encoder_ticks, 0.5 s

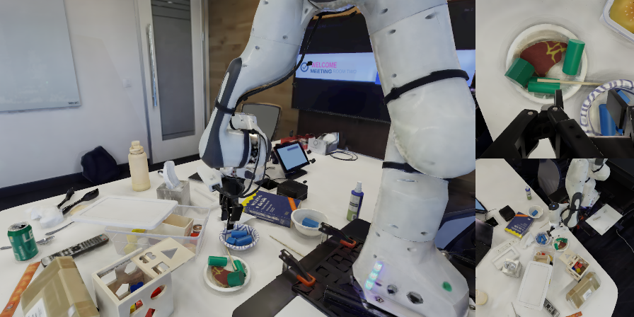R joints 23 23 -6 -145 43 169 84, 438 95 171, 4 12 -99, 94 -35 0, 49. Camera -97 557 635, 69 -65 -33, -68 -74 3
2310,2310,1975,397,2541,3970,3007,49

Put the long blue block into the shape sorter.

2282,2250,1892,328,2557,3970,3048,49
